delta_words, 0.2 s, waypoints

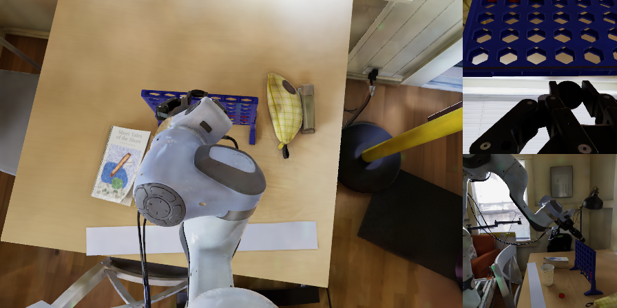R -73 692 233, 6 74 67, -100 1 7, 30. Camera 968, 0 99 16, 100 0 0

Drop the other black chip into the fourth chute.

R away 2 tipaway 0 close 29
